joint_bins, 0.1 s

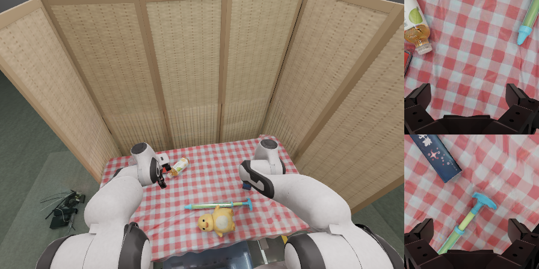R joints 5 -14 -8 -145 -3 133 7, 439 -275 224, 2 0 -100, -80 -59 -1, 85. L joints 0 -8 0 -142 -11 139 31, 484 231 221, 10 -12 -99, -92 -38 -5, 85. Camera -47 25 1131, 69 -3 -72, -5 -100 -1

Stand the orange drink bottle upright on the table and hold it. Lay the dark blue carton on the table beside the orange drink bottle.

129 136 126 133 130 130 115 255 128 137 128 134 123 133 125 255
